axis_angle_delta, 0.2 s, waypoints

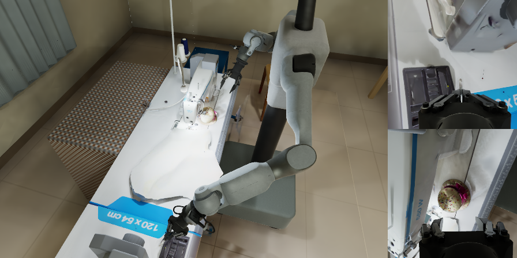R 297 -30 189, 33 41 -85, -86 -23 -45, 66. L 382 802 34, 50 39 -78, 87 -22 45, 5. Camera 171 1116 1068, 18 -66 -73, -96 -27 0

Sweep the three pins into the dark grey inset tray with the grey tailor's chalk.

right rotation: -0.86 -0.45 0.24 0.1; gripper: 6.6
left position: 6.3 -1.1 0.9; rotation: 0.11 -0.55 0.83 1.7; gripper: 0.0
